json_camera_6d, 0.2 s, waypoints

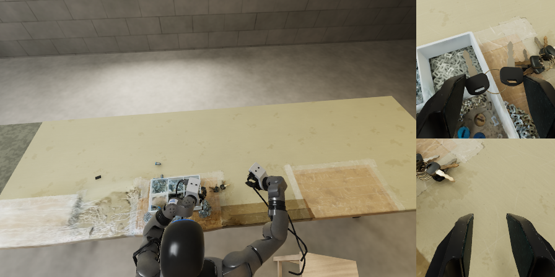R 189 194 1000, -54 8 84, 66 -58 48, 29. L -41 227 973, 26 -21 94, 96 20 -22, 52. Camera 963, -3 -65 -76
{"right": {"position": [0.189, 0.194, 1.000], "rotation": [-0.524, -0.811, -0.260, 0.660, -0.579, 0.479], "gripper": 0.029}, "left": {"position": [-0.041, 0.227, 0.973], "rotation": [0.138, -0.957, -0.255, 0.956, 0.196, -0.219], "gripper": 0.052}}

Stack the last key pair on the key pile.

{"right": {"position": [0.189, 0.194, 1.000], "rotation": [-0.524, -0.812, -0.259, 0.661, -0.579, 0.478], "gripper": 0.029}, "left": {"position": [-0.001, 0.230, 0.970], "rotation": [0.122, -0.966, -0.230, 0.970, 0.165, -0.178], "gripper": 0.011}}
